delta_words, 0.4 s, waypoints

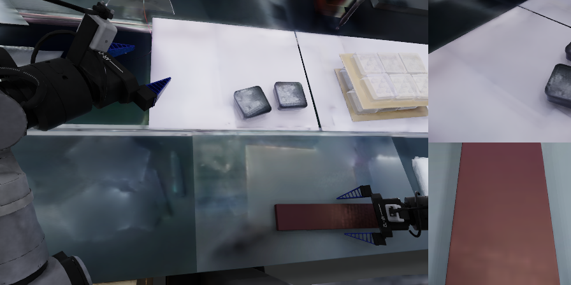R 521 663 52, -80 60 -2, -2 1 100, 103. L -68 389 321, 62 33 71, 75 0 -66, 103. Camera 696, 16 92 37, 99 -17 0

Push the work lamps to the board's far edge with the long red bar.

R right 2 down 28 away 1 tipaway 0 open 1 L right 0 tipaway 0
